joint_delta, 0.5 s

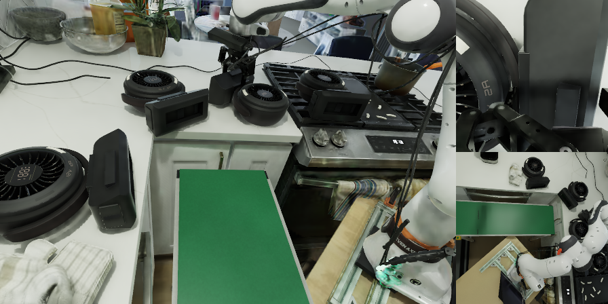R joints -15 32 12 -77 -7 108 86, 709 -78 104, -2 0 -100, 100 0 -2, 89. Camera 180 637 486, 44 -64 -63, -74 -66 15

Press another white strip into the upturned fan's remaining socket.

R496495504581500422458460
